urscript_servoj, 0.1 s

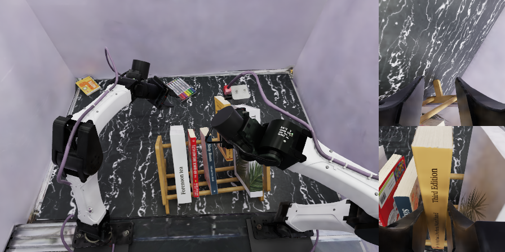R joints 58 69 80 -59 39 37, 223 -110 284, 81 10 -58, 12 -99 0, 19. L joints -19 114 96 -33 21 -67, 451 56 167, 45 -53 -72, 46 -55 70, 39. Camera -119 4 830, 56 -1 -83, -4 -100 -2
servoj([1.0160, 1.2084, 1.3889, -1.0300, 0.6820, 0.6381]) # right
rq_move(204) # right
servoj([-0.3296, 1.9831, 1.6771, -0.5703, 0.3595, -1.1631]) # left
rq_move(149) # left

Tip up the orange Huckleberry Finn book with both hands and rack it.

servoj([1.0611, 1.1789, 1.2823, -1.0258, 0.7062, 0.7337]) # right
rq_move(241) # right
rq_move(147) # left
